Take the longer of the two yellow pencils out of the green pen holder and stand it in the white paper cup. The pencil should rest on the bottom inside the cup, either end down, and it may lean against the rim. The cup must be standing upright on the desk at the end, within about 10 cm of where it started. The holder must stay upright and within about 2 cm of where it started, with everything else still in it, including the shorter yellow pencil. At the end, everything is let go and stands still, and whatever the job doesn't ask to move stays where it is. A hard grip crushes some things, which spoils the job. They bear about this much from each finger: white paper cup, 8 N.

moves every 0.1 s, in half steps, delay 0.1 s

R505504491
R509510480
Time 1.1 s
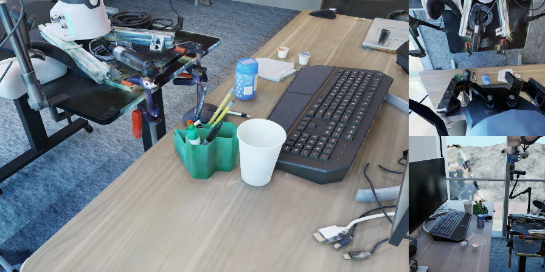C538 R475527470497600501556501583088e378442536

R522524451500498500494
R535536421498498499494
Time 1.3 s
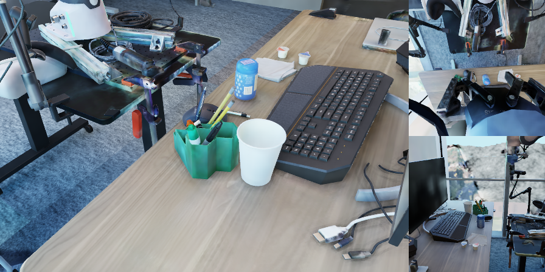C538 R475528469497600501556500583087e379441535

R552554382498496499485
R561568356498494499489
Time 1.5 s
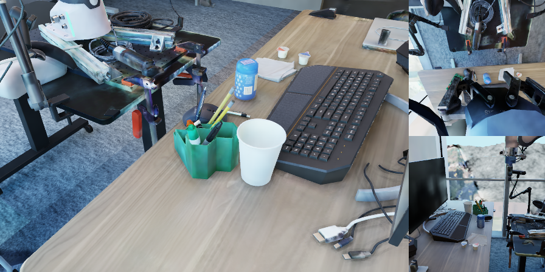C538 R478530465498600501556500583080e382440532

R571576338499492502480
R576582329499492502488
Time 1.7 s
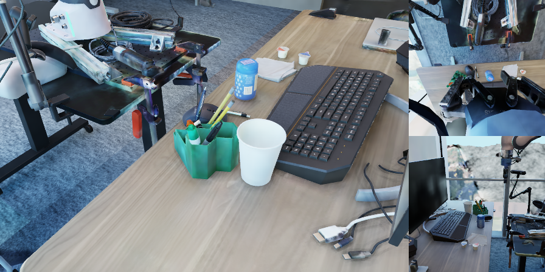C538 R482535456499600501555499583070e390438527

R579582327499490502478
R582582326497490501487
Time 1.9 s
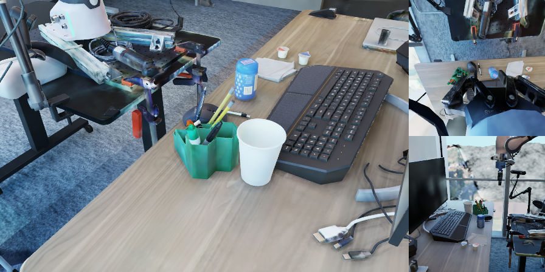C538 R486541444499600501554499584059e400437519

R583584329498490499480
R585584332500492500489
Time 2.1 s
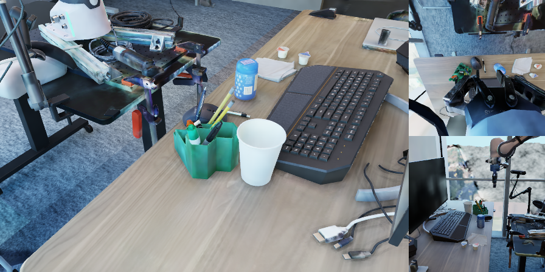C538 R491547432499600500553500585049e410438510

R584586336501492498491
R584590336499492497500
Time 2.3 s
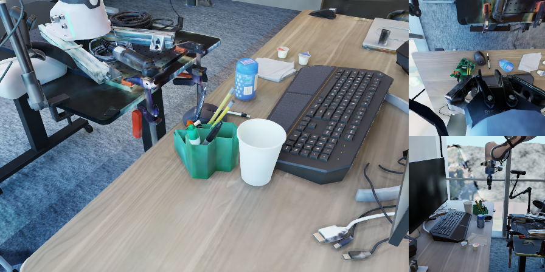C538 R496553421498600500551501586040e420442502

R579588349499492497500
R572586362499494497500
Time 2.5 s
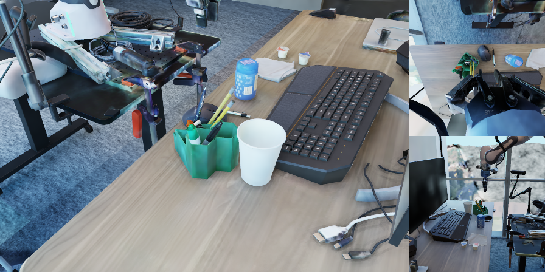C538 R501559410499600500550500586038e429447494

R563576386
R555564407
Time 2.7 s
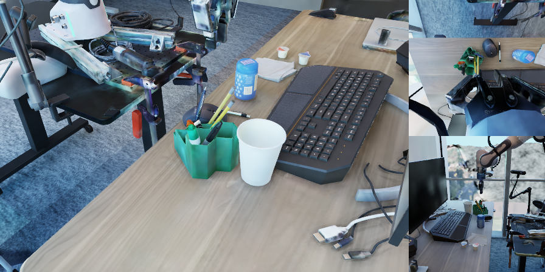C538 R505566401498600500549501587038e435453487

R543546432
R533530452
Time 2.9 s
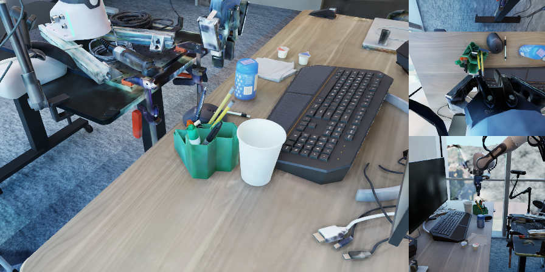C538 R508571395498600500549501587038e440458482

R522514471
R516502483
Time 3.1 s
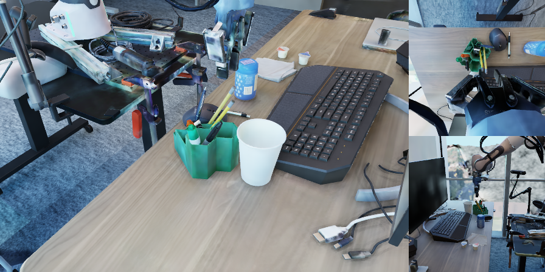C538 R509574392498600500549501587038e442462480

R511496492
R509494496
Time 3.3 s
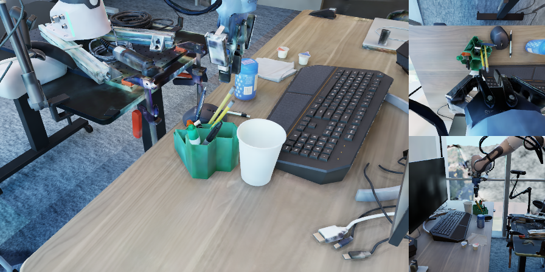C538 R510574390498600499549502587038e443463479

R507496499
R504498500
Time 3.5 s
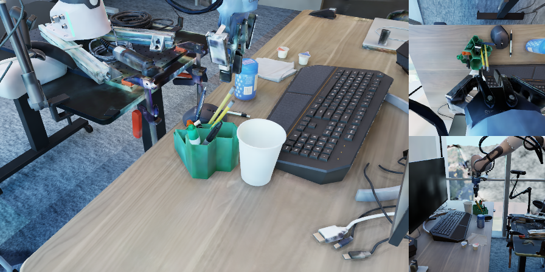C538 R511574390499600499549502587038e443463479

hold
hold
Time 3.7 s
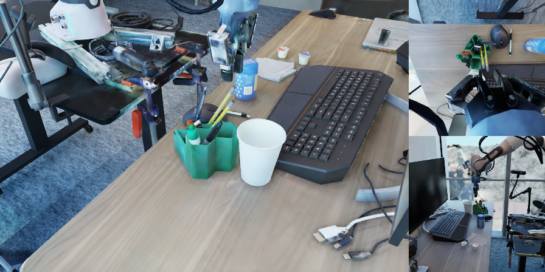C538 R511574390499600499549501587038e443463479

hold
hold
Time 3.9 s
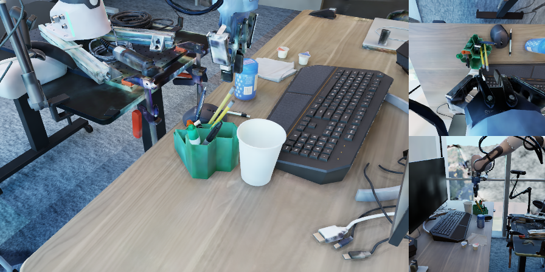C538 R511574390500600500548500588038e443463478

hold
hold
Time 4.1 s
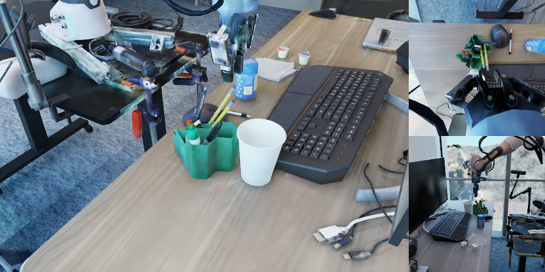C538 R511574390500600500548500588038e443463478

hold
hold
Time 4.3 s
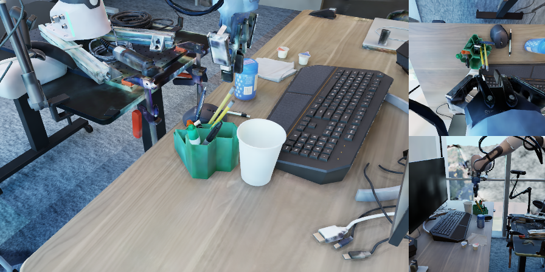C538 R511574390500600500548500588038e443463478

hold
R500512500
R501526503
R501544503
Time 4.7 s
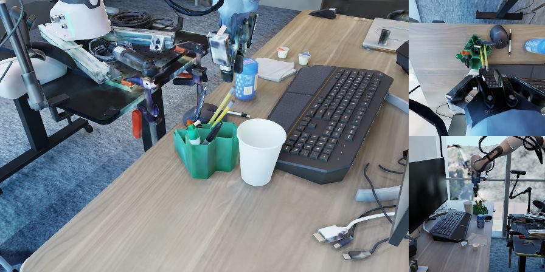C538 R511574390500600500548500588038e443463478

R504558502
R504556500
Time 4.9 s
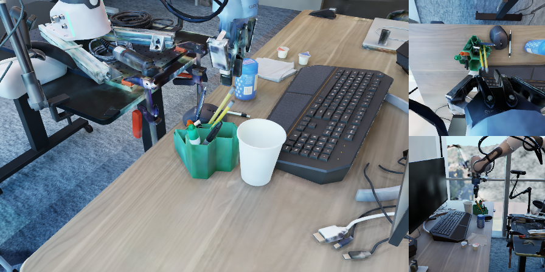C538 R511577391499600502548499588038e444464478

R506548497
R506530494496502495490
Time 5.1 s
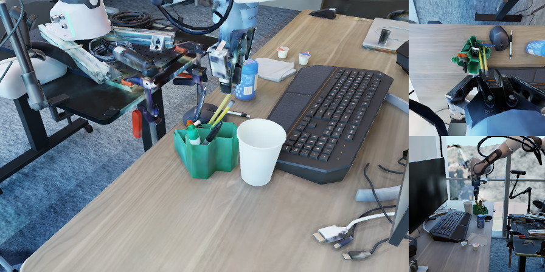C538 R511582392498600502548499588038e445466477

R506514494496502495490
R505502491494500494482
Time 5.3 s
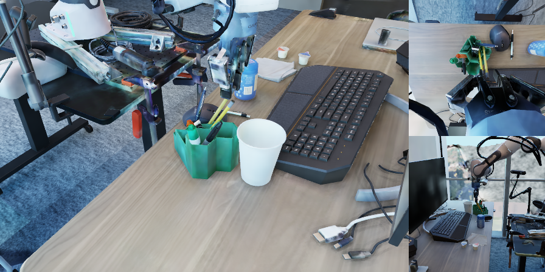C538 R511584392498600503548499588031e445467476

R505498491493500496489
R504498493493500496474
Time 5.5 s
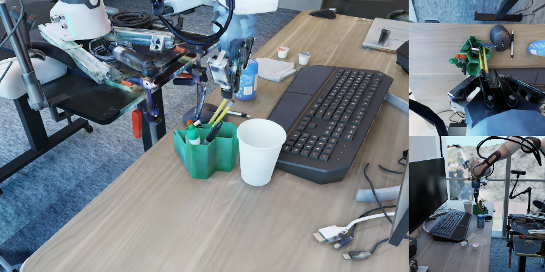C538 R511584392498600502548499587021e445467476

R505496496495500497483
R501498498496500498484
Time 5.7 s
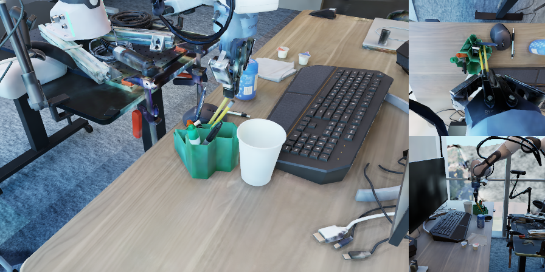C538 R511584391499600501548499588011e445467476

R499500502496500498493
R499500502496500498493
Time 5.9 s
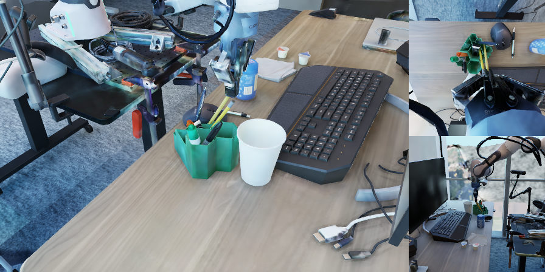C538 R512584391499600501548499588007e445467476

R499500502498500499493
hold
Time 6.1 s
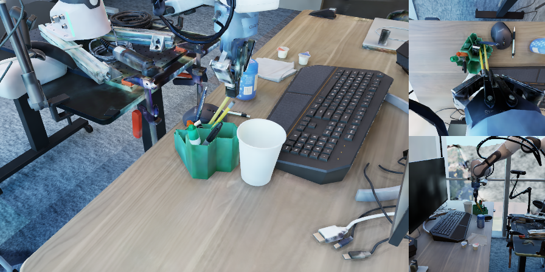C538 R512584391499600501548500588007e445467476

R496498503
R496498503
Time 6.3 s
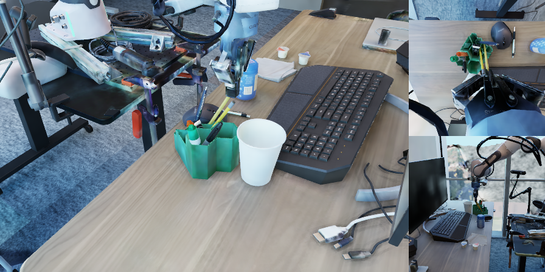C538 R512584391500600501548500588007e445467476

R496498503
hold
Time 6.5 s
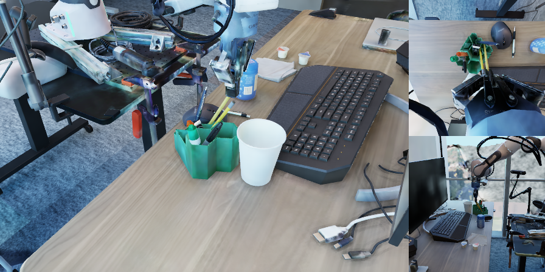C538 R512584391500600500548500588007e445467476

hold
hold
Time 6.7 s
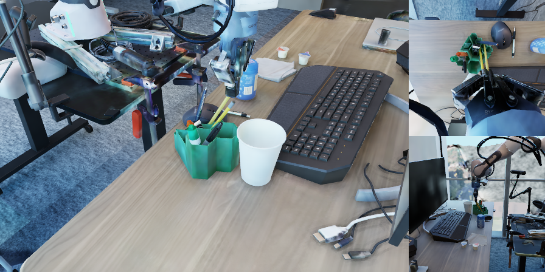C538 R512584391500600500548500588007e445467476

R499488502
R499476502
R503452499
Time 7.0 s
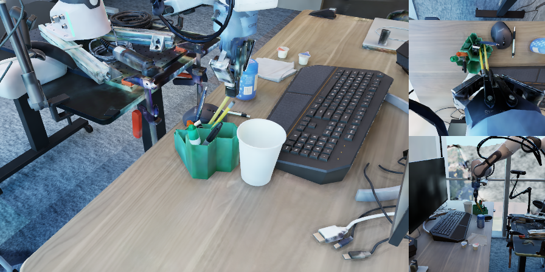C538 R512584391500600500548500588007e445466476

R504432500
R510400498
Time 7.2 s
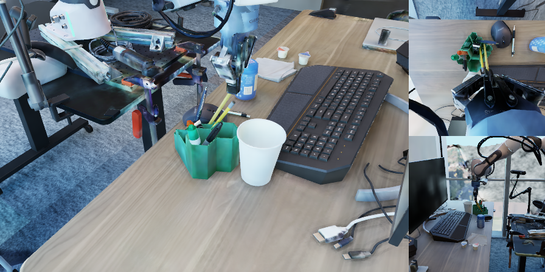C538 R512581390501600499548500588007e444465477

R516374495
R522352489
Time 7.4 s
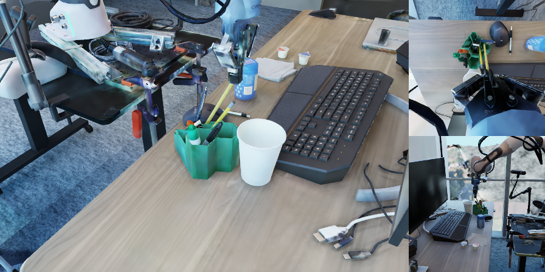C538 R513574390502600499548500588007e443463478

R526342485
R528358477497502501493
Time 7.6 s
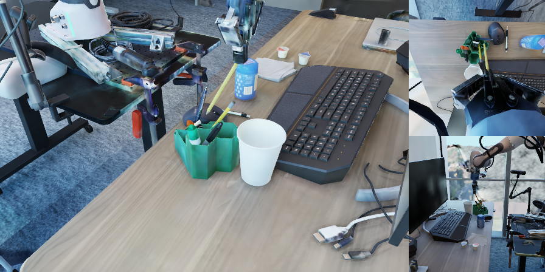C538 R515563390503600500547499588007e441461480

R532376470494504494493
R538414455492504489493
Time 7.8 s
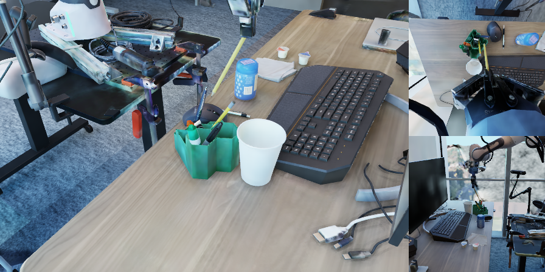C538 R517551388504600498547499588007e440459481

R544444444491504486493
R553480426492504482493
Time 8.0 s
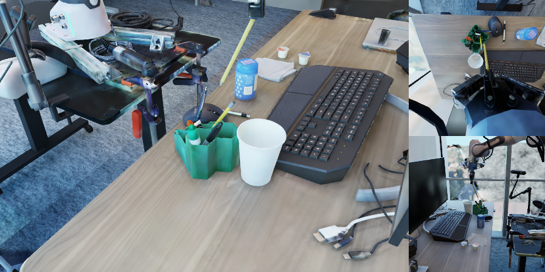C538 R520544385508600495547501588007e440459481

R567506409490502476493
R570526404490500476493
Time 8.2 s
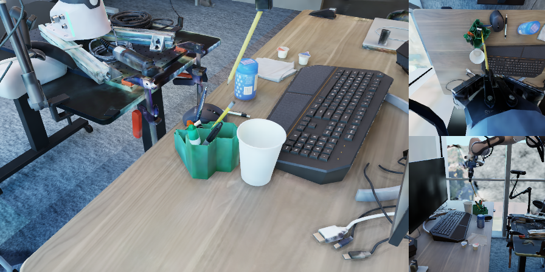C538 R522541381512599492549501587007e440460480

R568536407491500479493
R556530426495498488493
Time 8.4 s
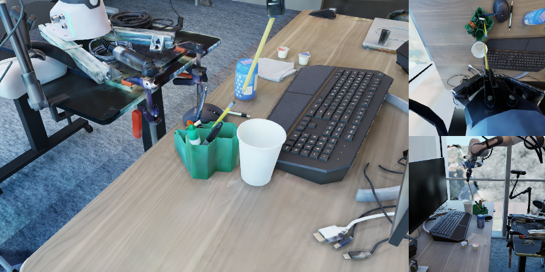C538 R526542375518598489549501587007e441463477

R549522442498498492493
R539510462
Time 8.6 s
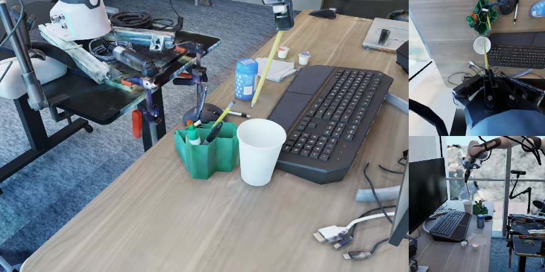C538 R528545370520597488549501587007e442467474

R531504476
R522502485
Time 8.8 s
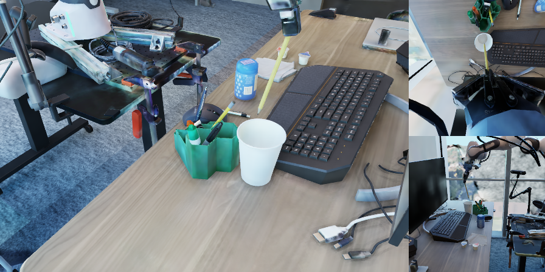C538 R530545368521597487550501587007e444469472

R517502489
R514504491
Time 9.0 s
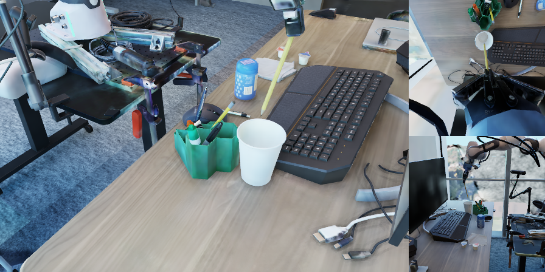C538 R531545367522597486549501587007e444470472

R513506493
R512506495
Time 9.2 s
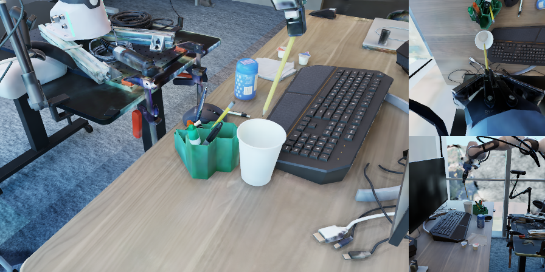C538 R532545367522597486549501587007e444470471

R509502496
R505496498
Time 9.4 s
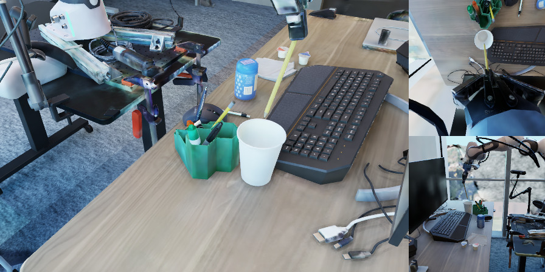C538 R532546366522597487549500587007e445472471

R503494499
R499494502
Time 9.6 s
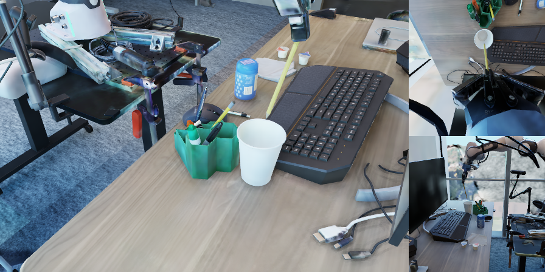C538 R533546366522597488549500587007e445473470

R497496501
R496500503
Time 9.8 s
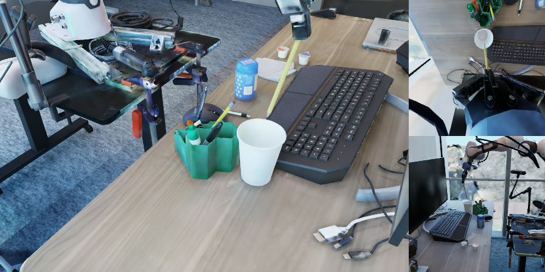C538 R533546366523597488548500587007e445473470

R496500503
R496500503
R498500504
R498500504
R498500504
R498500504
R498500504
R498500504
R498512504
R498522504
